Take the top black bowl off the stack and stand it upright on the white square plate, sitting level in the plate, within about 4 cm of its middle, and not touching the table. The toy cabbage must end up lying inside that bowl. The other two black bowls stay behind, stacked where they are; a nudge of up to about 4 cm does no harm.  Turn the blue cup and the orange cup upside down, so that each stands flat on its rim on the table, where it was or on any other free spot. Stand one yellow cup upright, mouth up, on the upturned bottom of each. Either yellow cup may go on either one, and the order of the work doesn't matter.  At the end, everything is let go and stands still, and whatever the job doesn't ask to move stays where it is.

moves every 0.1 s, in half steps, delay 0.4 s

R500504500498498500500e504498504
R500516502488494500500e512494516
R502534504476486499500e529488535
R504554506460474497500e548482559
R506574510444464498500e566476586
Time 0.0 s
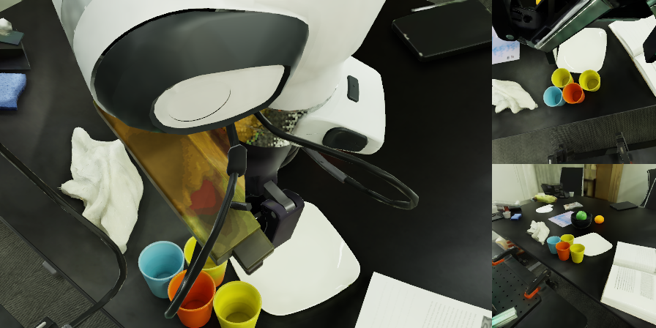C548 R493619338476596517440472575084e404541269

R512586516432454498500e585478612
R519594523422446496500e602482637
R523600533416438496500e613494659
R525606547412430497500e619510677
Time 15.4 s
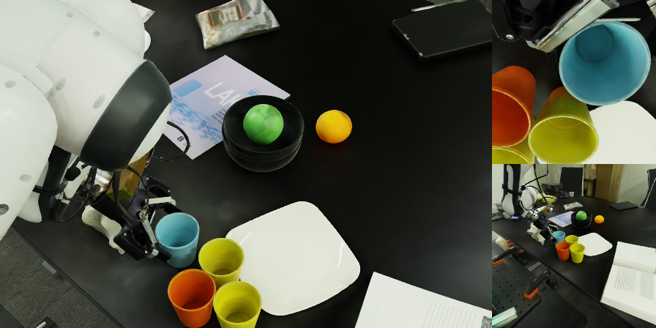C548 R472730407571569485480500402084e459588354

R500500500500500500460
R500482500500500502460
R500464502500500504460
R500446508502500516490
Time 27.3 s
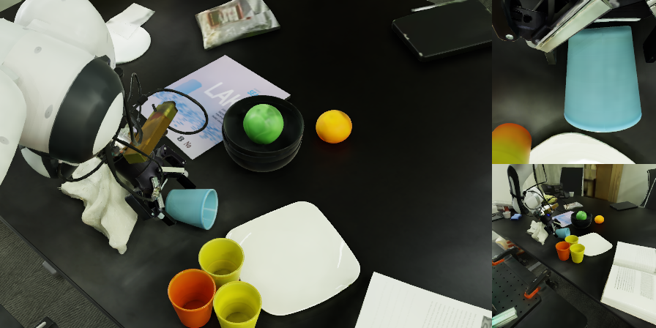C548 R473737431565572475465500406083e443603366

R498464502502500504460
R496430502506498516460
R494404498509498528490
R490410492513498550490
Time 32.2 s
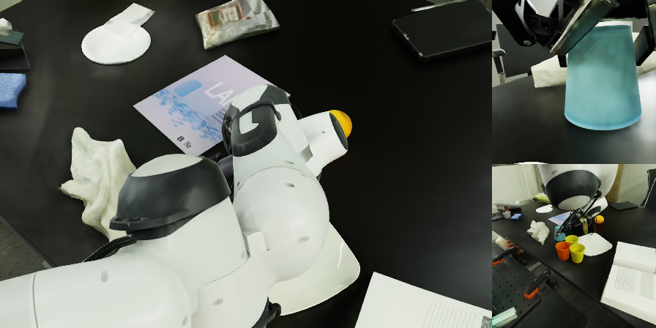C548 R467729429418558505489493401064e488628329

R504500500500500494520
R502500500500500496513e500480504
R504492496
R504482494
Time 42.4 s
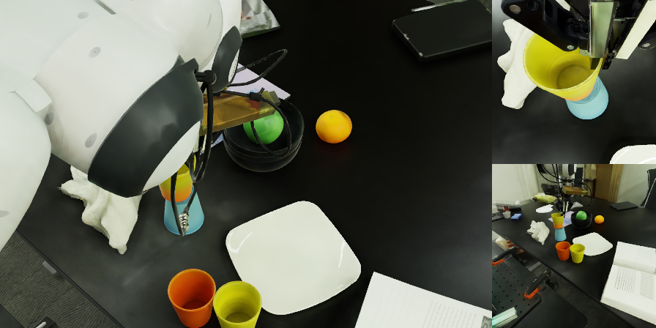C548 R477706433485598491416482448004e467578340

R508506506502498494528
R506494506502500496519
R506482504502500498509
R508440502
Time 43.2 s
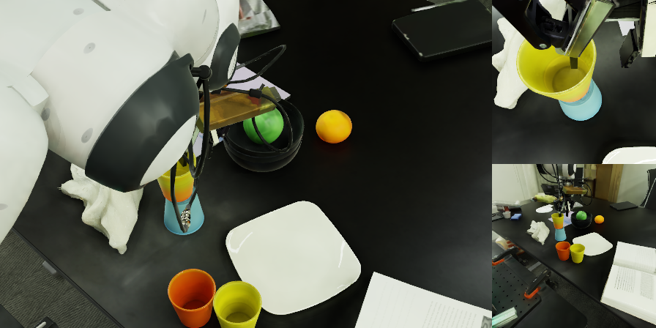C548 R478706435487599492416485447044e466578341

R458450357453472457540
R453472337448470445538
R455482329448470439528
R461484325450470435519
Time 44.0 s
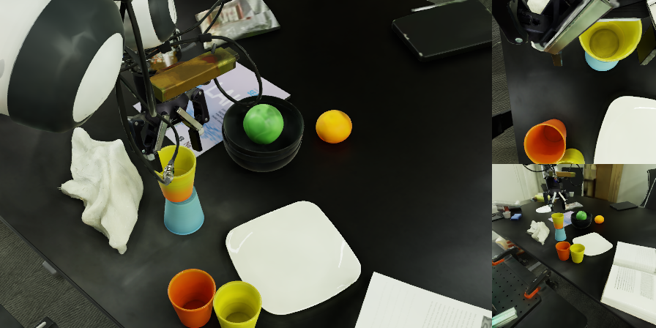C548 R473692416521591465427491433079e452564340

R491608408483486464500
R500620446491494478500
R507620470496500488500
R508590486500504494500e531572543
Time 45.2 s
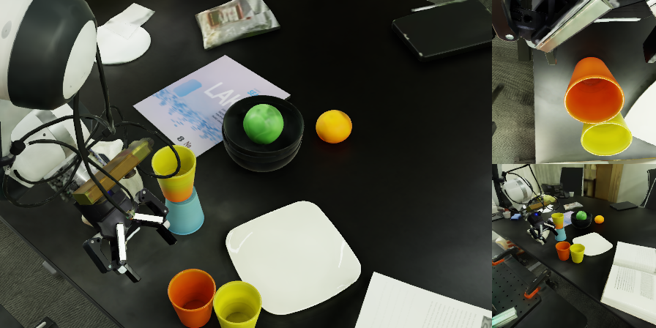C548 R466719387564562455444498417084e443576356

R498498492
R496498492
R496496494
R498496496
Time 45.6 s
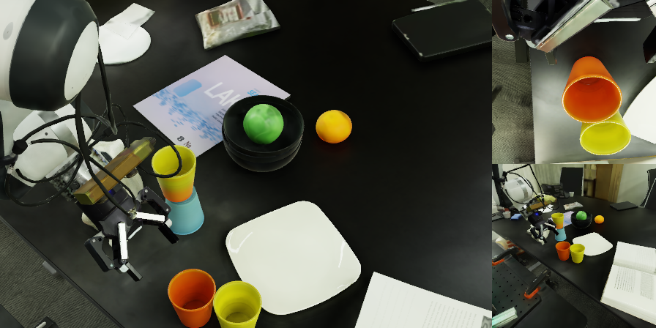C548 R467719387564562455442499418084e443576355

hold
hold
hold
hold
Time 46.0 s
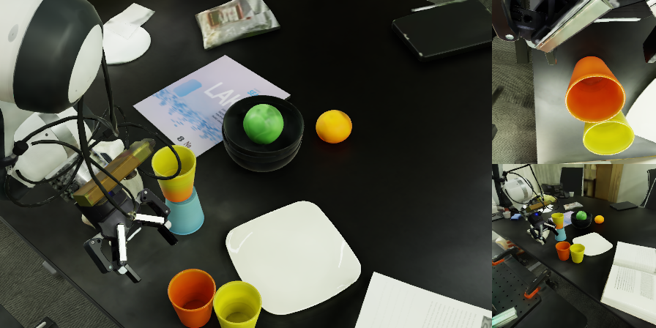C548 R466719386564562454442500419084e444576355

R506502500
R512504498500502498500
R530522485
R543538473
R557558460
R561574454
R555578458
R547574465
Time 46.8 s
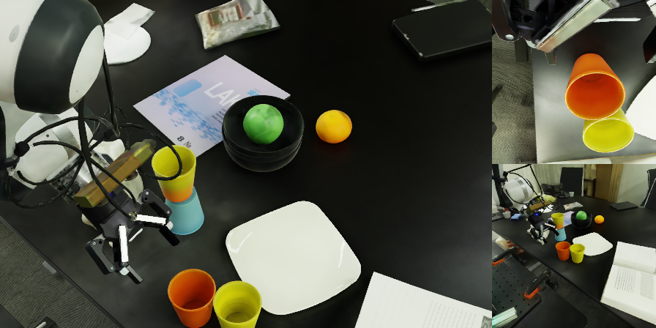C548 R468719385564561454442500418084e445577355

R529556479
R516540492
R506528502
R502520508
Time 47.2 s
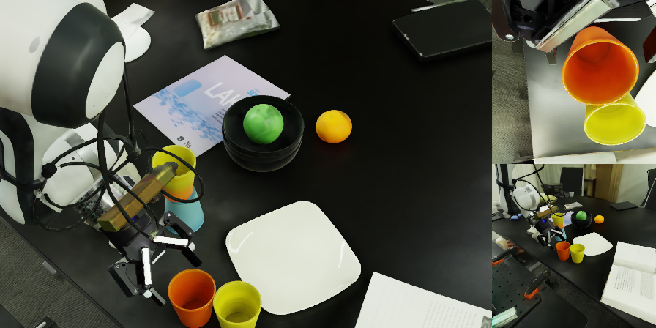C548 R478726378565559453442500419084e449580355

R500518508
R500518508
R500518508
R500518508
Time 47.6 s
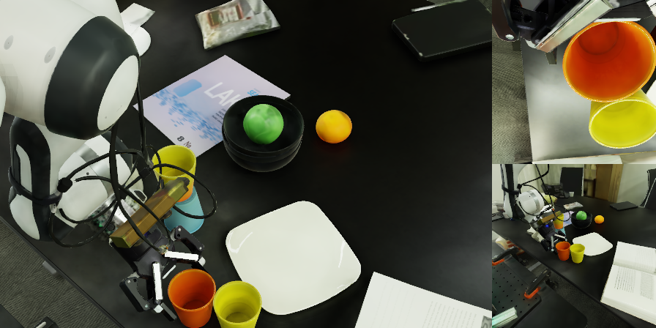C548 R481730375565560453441500419084e452583355

R502516506502500502460
R502510506500500502460
R500506506500498500460
R498504506500498500460
R494490508500498502460
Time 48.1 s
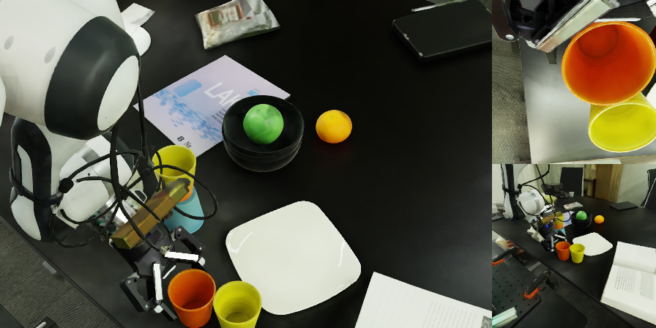C548 R481731376564561453441500419083e452583355

R488476512500498502460
R484468514506498512490
R480460517513496522490
R478460515523494537490
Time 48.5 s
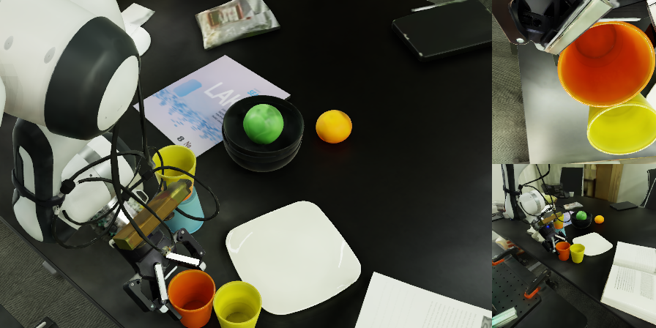C548 R481731376564561454441500419073e452583355

R478462505529492551490
R480464495534490559490
R482466491536486563490
R478468489536484563490
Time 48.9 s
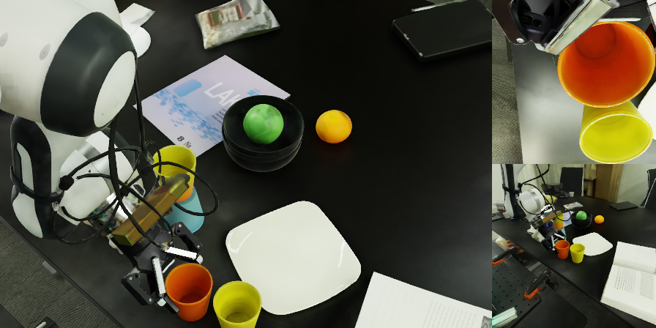C548 R478731381560569459443502418073e453579352

R474470491536484563490
R472472493536484563490
R472472497536484563490
R470474501534484565490
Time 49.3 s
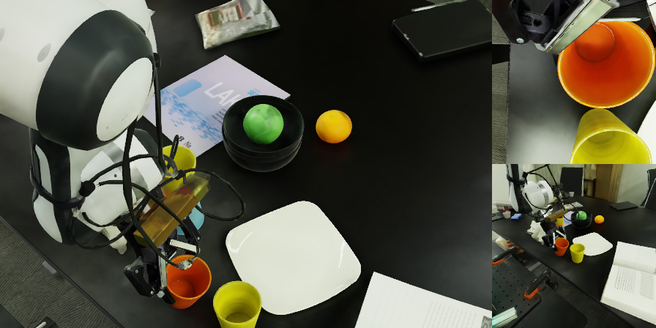C548 R476731384540588474445501416073e459572342

R470476505534486565490
R466484509534486567490
R462488513536484569490
R462498517534486567490
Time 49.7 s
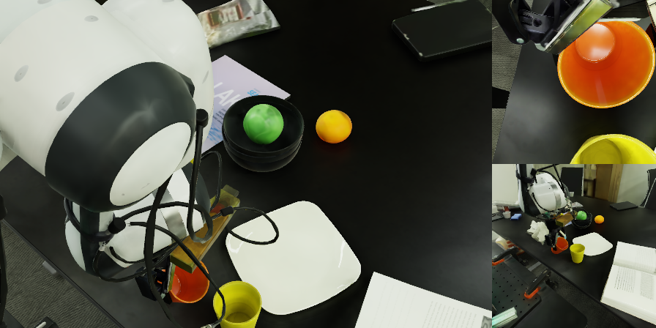C548 R473729384510599494450500413073e470570327

R465504519532486563490
R471512521523490547490
R477516525519490533490
R479508523511492522490
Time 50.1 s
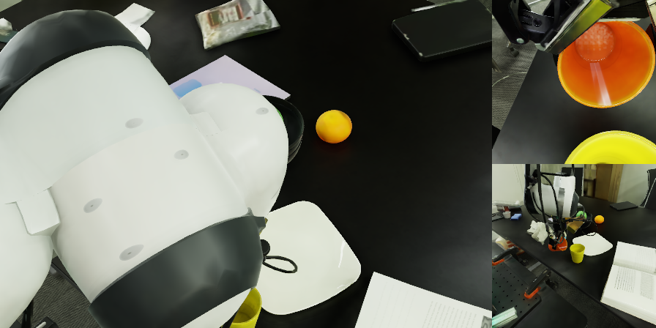C548 R471728384479597509455499411073e483576309

R482498517506492514490
R488486510502492508490
R494482502500492504490
R496480496500492504490
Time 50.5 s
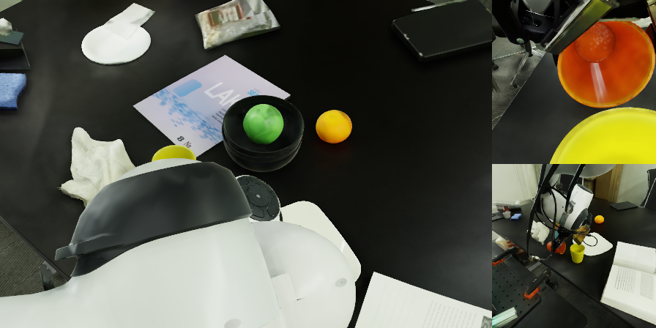C548 R468731385459589519457500410073e493591292

R496482494498492504490
R498484494500494502490
R502488494
R502494492
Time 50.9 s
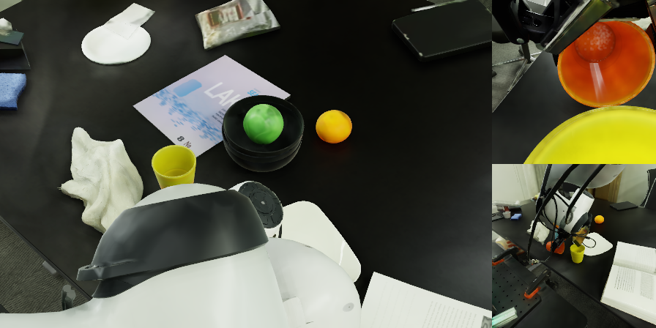C548 R467733388456587521458501409073e494596292

R500496492
R498498494
R496498496
R496498496
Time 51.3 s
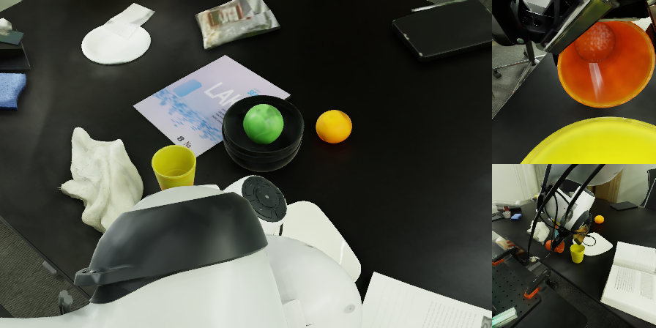C548 R467731388454587520460500408073e494596291

R498498498
R502498498
hold
hold
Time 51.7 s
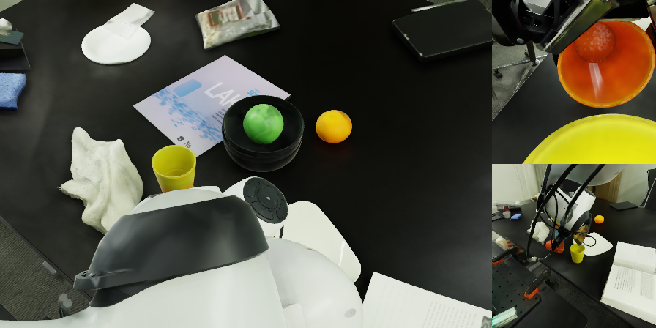C548 R467731387454587520461500408073e494596290

hold
hold
hold
hold
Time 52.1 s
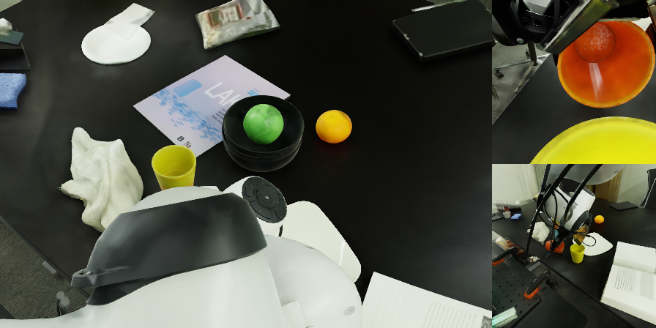C548 R467730387454587519461500408073e494595290

R502504502502502504490
R504508502502502508490
R504522502504502508490
R504536502504500508490
R502540504504500506490
R498540506502498506490
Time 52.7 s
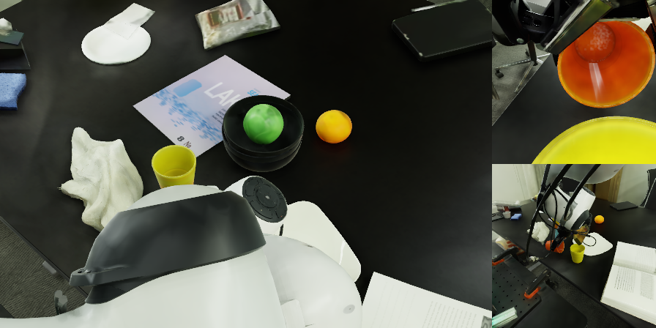C548 R467730387454587519460499408073e494595290

R498532510
R500526510
R500522510
R500520508
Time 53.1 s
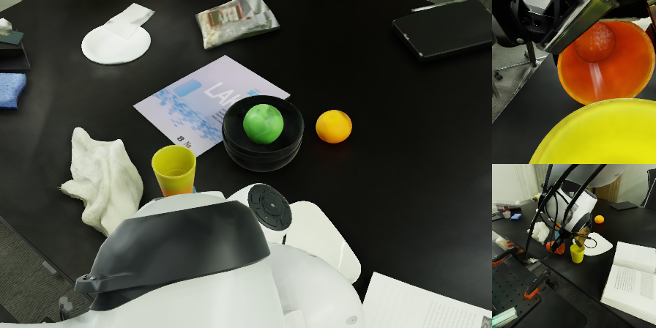C548 R467732386453586520460499409073e494596289

R500520506502498502514
R500518506502498502512
R500518506502498502512
R500514504500498502506
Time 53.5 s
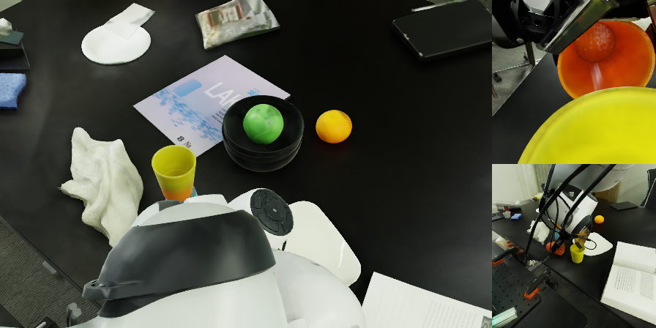C548 R467733386452585521459499409073e495598289

R500500502
R500486500
R500474500498498492500
R500466500494498486500
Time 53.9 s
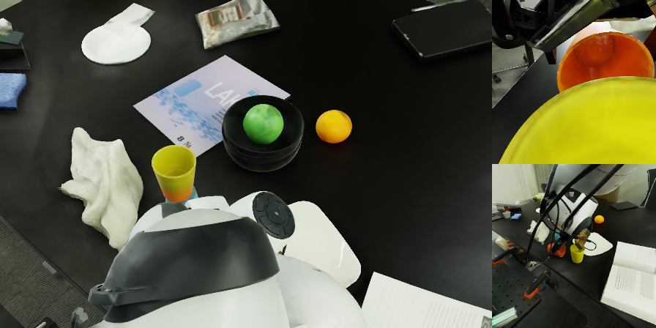C548 R467735387451585521459500409084e495600289

R500468496487500470500
R500472494481502457500
R498474492474504443500
R500474488472504435500
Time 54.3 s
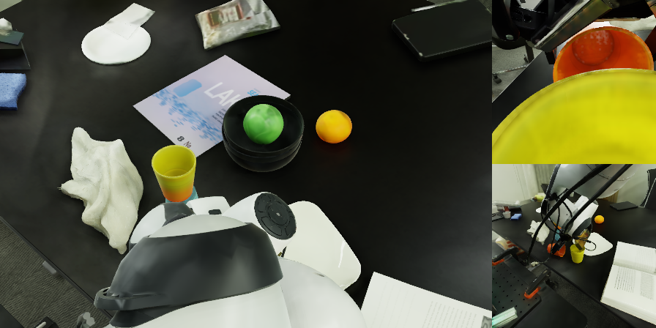C548 R467735388451585521461500408084e495600292

R506468490472504431500
R510460494474504429500
R514454496476506431500
R512454498478506433500
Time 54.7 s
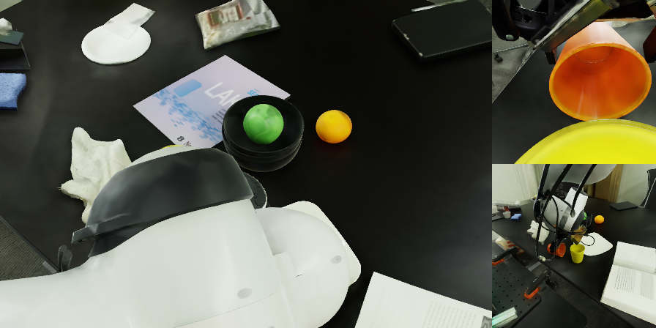C548 R466736388465593513462499408084e492592302

R510458494478508435500
R510464488478508435500
R510470490480508435500
R510474494480508435500
